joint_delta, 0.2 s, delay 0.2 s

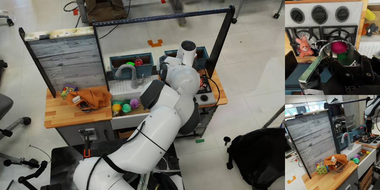R joints -47 70 24 -67 -28 141 -20, 678 -389 122, 16 -3 -99, 0 100 -3, 63. Camera -139 -80 1271, 53 -6 -84, -12 -99 0

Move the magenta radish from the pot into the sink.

R497522509537520476464501
